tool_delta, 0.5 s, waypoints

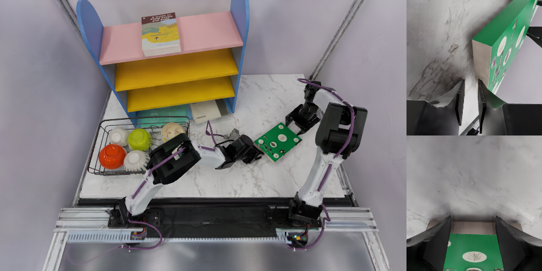R 408 840 508, 8 99 7, 60 1 -80, 59. L 230 842 378, 66 60 46, 50 -80 32, 17. Camera 859, -3 87 50, 100 3 0

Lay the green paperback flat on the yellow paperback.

R479505503496491502501 L502533494486501500504
